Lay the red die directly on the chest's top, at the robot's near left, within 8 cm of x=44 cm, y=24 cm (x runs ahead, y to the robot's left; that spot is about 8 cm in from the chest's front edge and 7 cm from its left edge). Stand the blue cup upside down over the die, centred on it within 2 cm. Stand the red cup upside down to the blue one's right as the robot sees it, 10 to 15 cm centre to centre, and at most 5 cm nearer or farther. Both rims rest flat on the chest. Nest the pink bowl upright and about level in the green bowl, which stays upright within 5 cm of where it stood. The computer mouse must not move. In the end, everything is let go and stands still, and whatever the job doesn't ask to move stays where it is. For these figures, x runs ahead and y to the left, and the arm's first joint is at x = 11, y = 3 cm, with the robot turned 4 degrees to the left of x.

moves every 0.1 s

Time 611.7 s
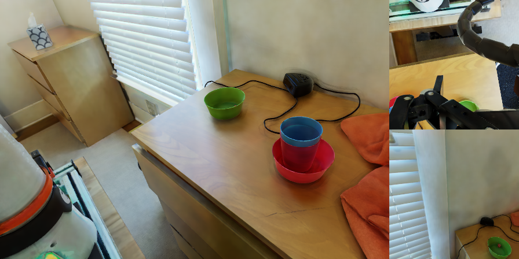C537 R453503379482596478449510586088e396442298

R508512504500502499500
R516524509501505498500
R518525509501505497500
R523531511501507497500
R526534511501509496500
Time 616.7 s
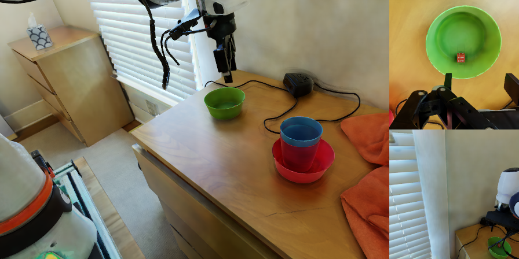C537 R509583409510599497526501597069e446448334

hold
hold
R498504498500500497460
R497509497499500494460
R494518495498500489460
R489526493497500486469
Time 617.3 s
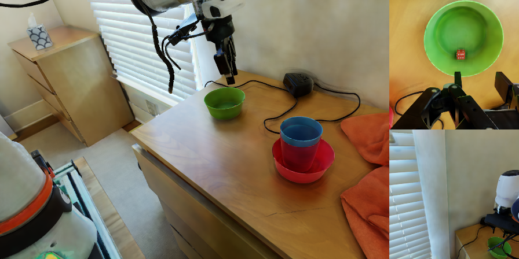C537 R510585409518598495526501597043e446449335

R487533491496500484478
R486537490496500483488
R492539491497500487500
R498539492499500492500
R504535494500501496500
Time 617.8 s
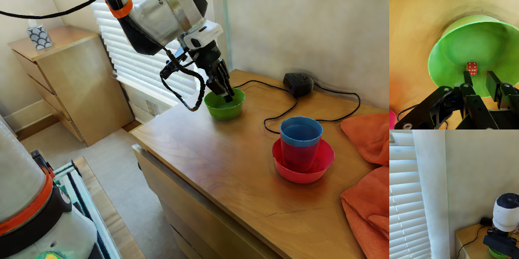C537 R507598406536593490525501597026e448453342

R508530496
R509522499
R506515502
R503509503
R501504504
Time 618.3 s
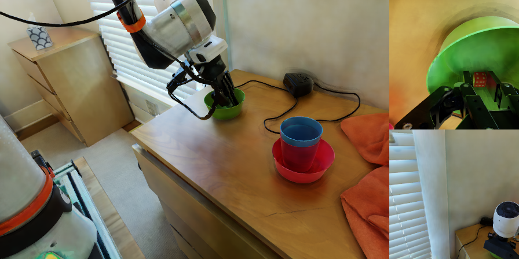C537 R510606404537592489526501596026e451457346

R499501503
R499500503
R499500502
hold
R499500501501499501473
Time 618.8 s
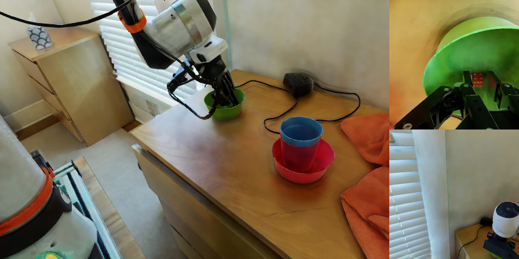C537 R510606405537592490526500597025e452457346

R499500500501499501473
R499501499500499501475
R499501498500500501485
R499501498500500501486
R499501498500500501486
R499501498500500501486
R499501498
R499500498
R499500498
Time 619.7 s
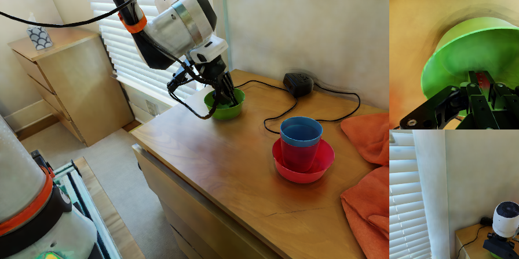C537 R510606406537593490526500597014e452457346

R499500498
R492485500
R486470501
R481455503
R478442503
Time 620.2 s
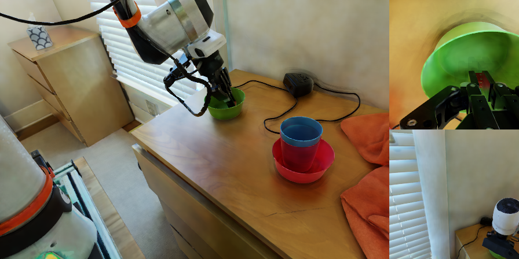C537 R507601408534594492526499597014e449455344

R483450499
R488464494498500497490
R493480491497500498490
R496490491497500499490
R497493494
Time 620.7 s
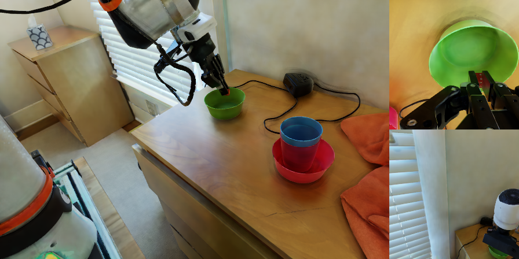C537 R504592408535593492525499597014e443449339

R499493496
R499492497
R499493499
R499495499
R499498499
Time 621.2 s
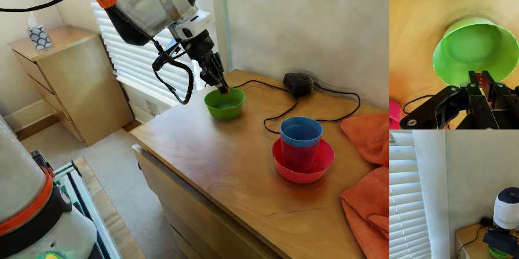C537 R504590407536593490525500597014e442449338

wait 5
R501501502
R501501502
R501501502
R501501502
R501501502
R501501502
R501501502
R501501502
R501501502
R501501502
R492494497501503500490
R483488492501506500490
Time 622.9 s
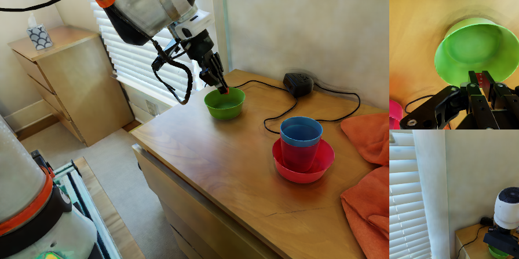C537 R503590407535593490526500597014e441448338

R470487484500510499490
R460486475500513499490
R454487469499515498490
R451491466499516498490
R450495465499518498490
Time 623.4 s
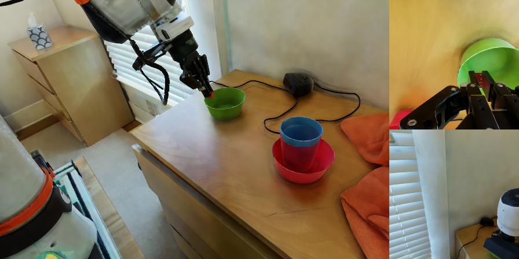C537 R490589401532593485539501592014e436445334

R451498466500518498490
R453503466500518497490
R455506467500518497490
R456509468499518497490
R461515471499517498490
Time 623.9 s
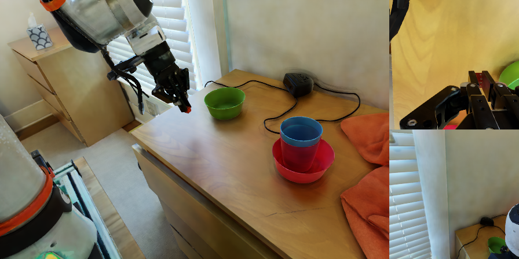C537 R474593392529593479557501582014e431443332

R468518475499515498490
R474519479500513498490
R479520484500511498490
R484516489500509498490
R490516494500506498490
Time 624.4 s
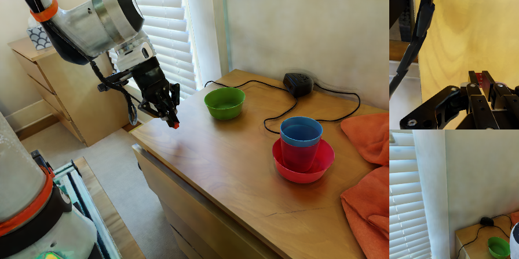C537 R466599385526593474568502573014e431444334

R494515497501504498490
R497515499501502498490
R498514501501502498490
R500513501
R501513502
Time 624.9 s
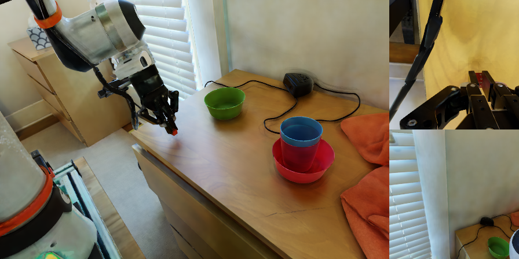C537 R464603384525593473569502572014e433446337

R502513503
R502511502
R502508502
R502505503
R502503503
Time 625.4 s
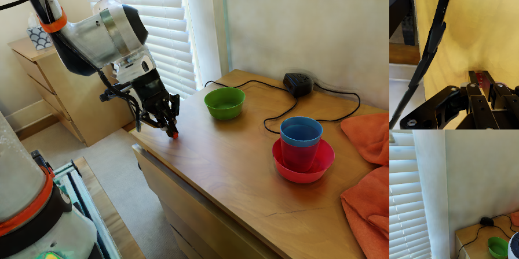C537 R464606384525593473570502572014e435447339

R502502503502501498490
R501502502
hold
hold
hold
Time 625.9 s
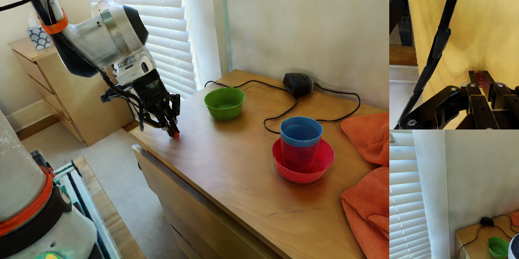C537 R465606385527593474570500571014e435447340

hold
hold
R499499499500500500520
R499498499500500500520
R499497499500500500520
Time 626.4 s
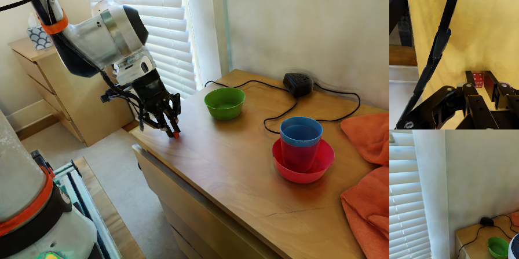C537 R465606385527593474570500571026e435447340

R500495499500500500513
R501480498
R502465497501500502500
R516452488506500506500
R530443476509500509500
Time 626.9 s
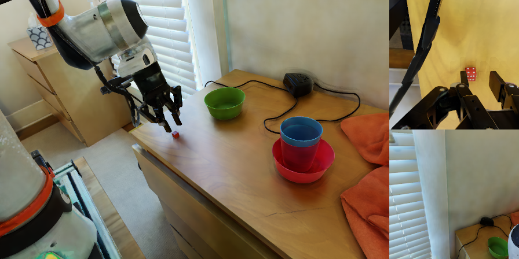C537 R467601387522595476571501570034e432445335

R540447466512500510511
R542456460513500510511
R538465461513499510510
R534473463513499511510
R532478466514499512509
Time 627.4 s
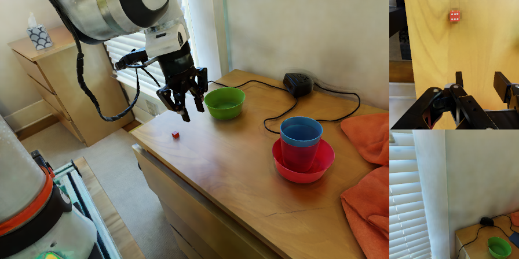C537 R483588376509599491573500569049e426440319

R531481469513499512510
R531482470514499512512
R532483472514498512510
R529483476513498512509
R529483478514498513513
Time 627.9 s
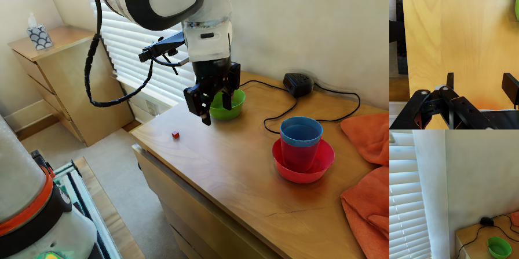C537 R497583365495600508574498568064e427439313

R530483480514498514509
R528486483514498514509
R532488482514498514512
R534490481514498515507
R532491483514498514507
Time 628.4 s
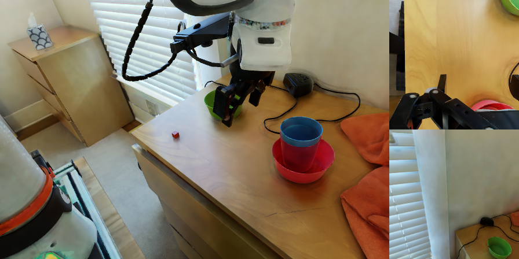C537 R509578356481595524574498567081e433440313

R535492483514499514505
R537492484515499515505
R536492486515498514505
R540492485516498514500
R541493485516498514500
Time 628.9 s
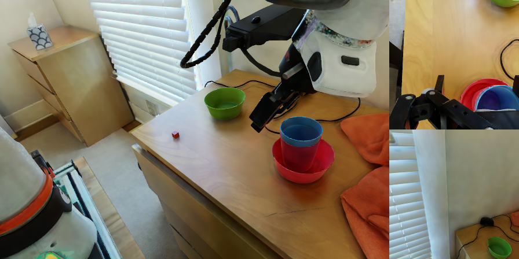C537 R522576347467587538575500566087e447445319

R543493485516498514500
R545495484516499513500
R544496485516499512500
R540496488515498510500
R535496492513498509500
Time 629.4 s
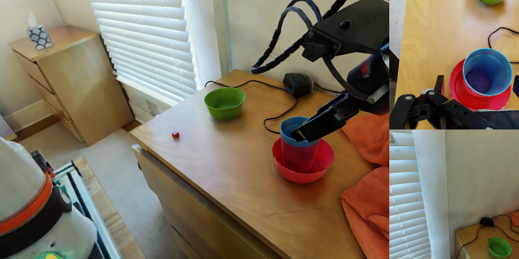C537 R536575338457576549576502565087e466456322

R529497496512498507500
R524497500511498506500
R520497503511498505500
R517496504510499504500
R514494505510499503500
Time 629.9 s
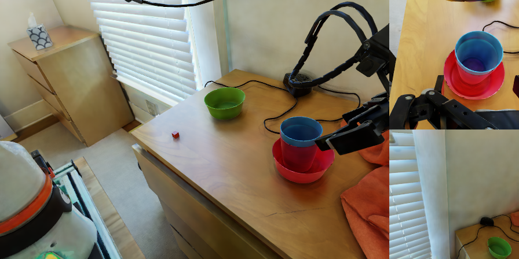C537 R543577334452571552576504565087e476465321

R512493505509499502500
R511492505510499502500
R511492505510499502500
R510491506510499502500
R508491507509500502500
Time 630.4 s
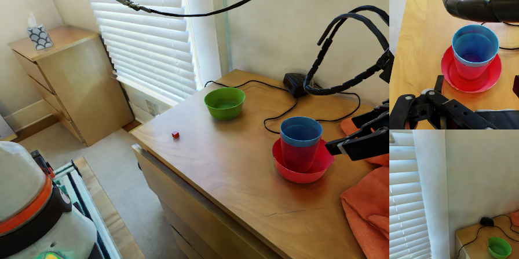C537 R546578332450568553575504566087e480470320

R505491509508500501500
R503490510508500501500
R502489510508499501500
R502488510508500501500
R502490507506500500500
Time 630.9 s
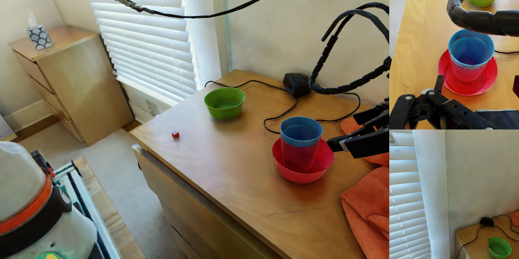C537 R547577334449566556575502566087e481471319

R502494504504500500500
R500497502
hold
hold
hold
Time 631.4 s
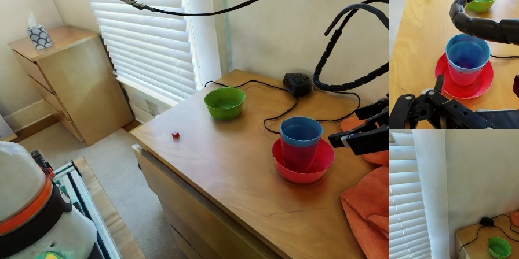C537 R547575335449564558575500566087e481471318

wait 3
R494507504
R489513508
R482521515
R477528520
R476529522
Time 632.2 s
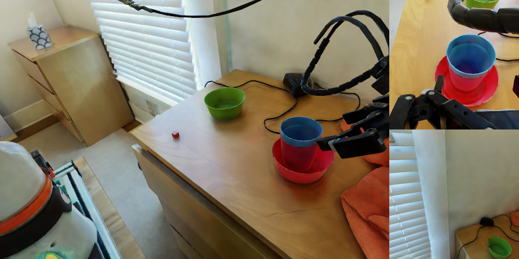C537 R543580338448563558575501566087e481471319

R476528522
R478525521
R479522520
R481518517499501497500
R483515514499501497500
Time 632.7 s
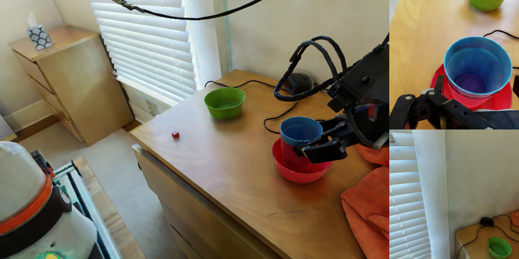C537 R537590346447563558574501567087e481472323

R486510510499501498500
R489505507
R493501504499502498500
R495500502499502497500
R496499501499501497500
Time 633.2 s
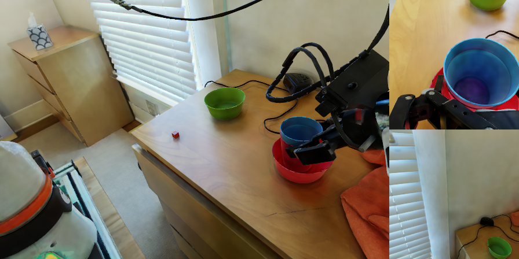C537 R535592348447562558575501567087e480471324

R495498501499501497500
R495498501
R495497501
R496497501499501499460
R498498501499501499460
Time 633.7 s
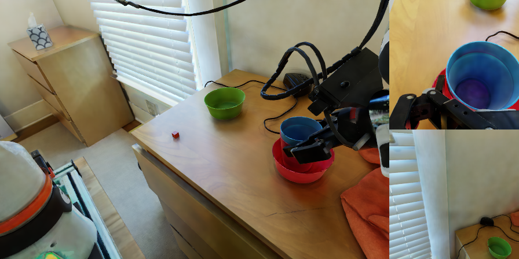C537 R534592348449564558575500566081e479469324

R499499500500500500460
R500501499500500500460
R501501499500500501460
R502501499500500500460
R502501499
R502501499
R502501499
R502501499
R502485499
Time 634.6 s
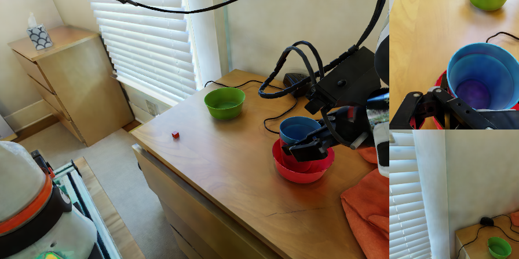C537 R533591348450564558575500566076e478468324

R501470499
R501455500
R499443500
R496454500
R494470499498499503490
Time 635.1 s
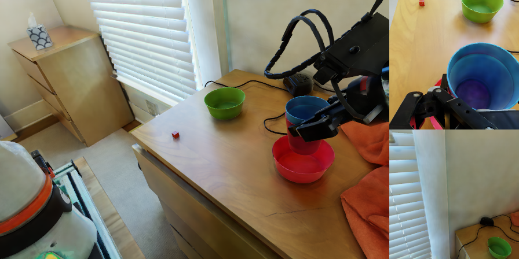C537 R536579349452565560576496565076e474463322

R491486498498499503490
R490496498498499504490
R489499497498499504490
R491499498498499504490
R493498498498499503490
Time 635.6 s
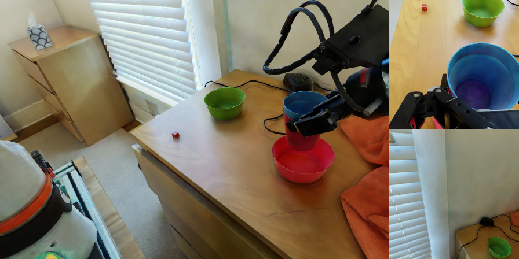C537 R534577348450564559576498565076e472462322

R496498499
R499498500
R500497500
R501497500
R501498500
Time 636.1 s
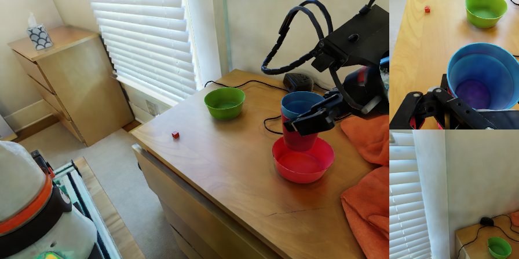C537 R533577348449564558575500566076e472462322

R501498500
hold
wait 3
R498497506497500497490
R495493513494500495490
R487494524489500490490
